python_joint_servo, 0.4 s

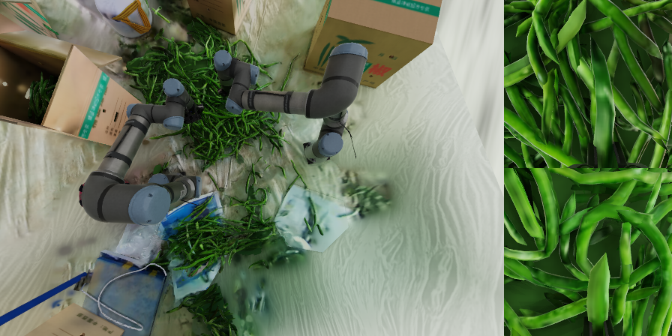R joints -31 -111 -96 -63 90 53, 425 -8 131, 0 0 -100, 9 -100 0, 11. L joints -107 -84 -124 -62 90 156, 344 209 145, 0 0 -100, -12 99 0, 14. Camera -101 -13 1154, 8 -2 -100, -23 -97 0
right.servo_j([-0.541, -1.932, -1.677, -1.100, 1.571, 0.932])
right.gripper.move(0.011)
left.servo_j([-1.870, -1.465, -2.162, -1.085, 1.569, 2.718])
left.gripper.move(0.014)

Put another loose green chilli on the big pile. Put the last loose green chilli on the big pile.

right.servo_j([-0.531, -2.143, -1.424, -1.141, 1.571, 0.981])
right.gripper.move(0.010)
left.servo_j([-1.679, -1.780, -1.897, -1.036, 1.568, 2.973])
